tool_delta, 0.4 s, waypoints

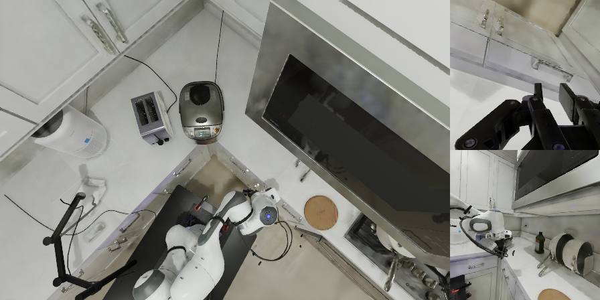R 149 1175 60, -3 95 30, -96 -11 25, 23. Camera 1289, 0 97 23, 100 0 0

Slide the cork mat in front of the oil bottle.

R499432491500500495506
